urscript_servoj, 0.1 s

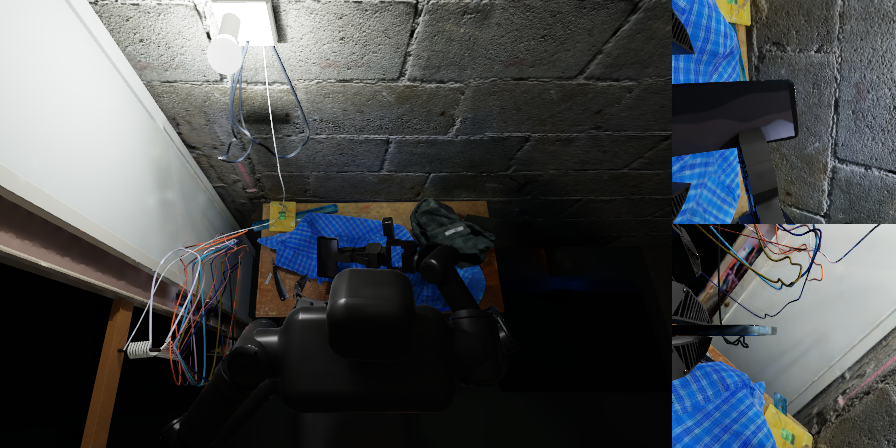R joints -2 -28 21 -121 -59 56 27, 313 57 182, 10 97 -23, 67 -24 -70, 9. L joints 56 36 -24 -142 6 -1 27, 244 102 170, 92 -27 -29, -26 -96 7, 93. Camera -36 55 1306, 37 0 -93, -1 -100 -1
servoj([-0.0321, -0.4859, 0.3604, -2.1169, -1.0348, 0.9727, 0.4647]) # right
rq_move(232) # right
servoj([0.9790, 0.6316, -0.4251, -2.4741, 0.0973, -0.0166, 0.4735]) # left
rq_move(3) # left

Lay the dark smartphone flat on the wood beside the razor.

servoj([-0.0302, -0.4828, 0.3616, -2.1188, -1.0333, 0.9661, 0.4678]) # right
rq_move(255) # right
servoj([0.9760, 0.6323, -0.4274, -2.4711, 0.0932, -0.0220, 0.4722]) # left
rq_move(1) # left
